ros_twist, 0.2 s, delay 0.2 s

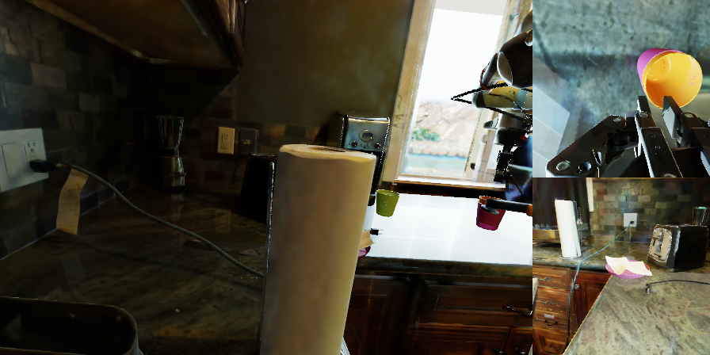R 309 -621 172, -2 10 -99, -18 98 11, 20. Camera 97 552 309, 77 -59 -22, -59 -80 8

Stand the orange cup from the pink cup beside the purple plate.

twist: {linear: {x: -0.002, y: 0.006, z: -0.049}, angular: {x: 0.00, y: 0.00, z: 0.00}}
gripper: {position: 0.031}
